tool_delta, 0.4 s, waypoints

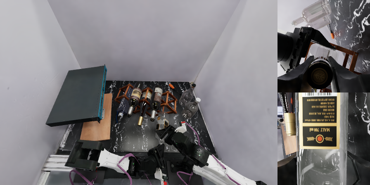R 169 733 250, -36 50 79, 69 71 -14, 63. L 161 732 162, 82 33 47, -42 90 10, 26. Camera 875, 2 78 63, 100 -3 0

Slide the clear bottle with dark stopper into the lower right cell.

R435491561498498501490 L480582460502501496487
